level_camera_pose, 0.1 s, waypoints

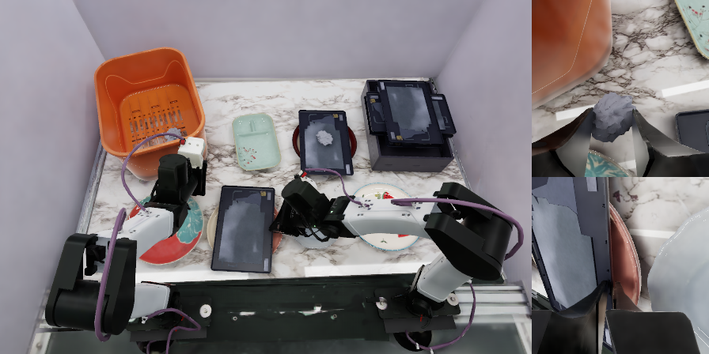R 27 821 309, -50 78 37, 83 56 -5, 8. L -194 780 447, 10 50 86, 99 6 -15, 38. Camera 851, 0 87 49, 100 0 0
R507705327450578537583556495008 L451695362510550586599506485038

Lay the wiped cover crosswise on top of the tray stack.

R507705327450579537583555495000 L451688362509551586599507485031
